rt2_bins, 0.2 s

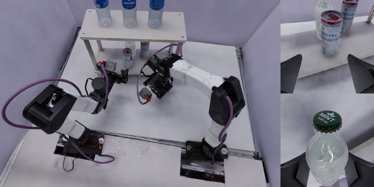R 290 -57 95, 4 13 -99, 63 77 13, 56. L 355 163 148, 96 -27 4, -27 -96 3, 88. Camera -138 25 828, 46 2 -89, 8 -100 2

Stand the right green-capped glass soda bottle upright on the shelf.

0 129 125 146 149 127 109 152 123 133 129 127 127 130 0
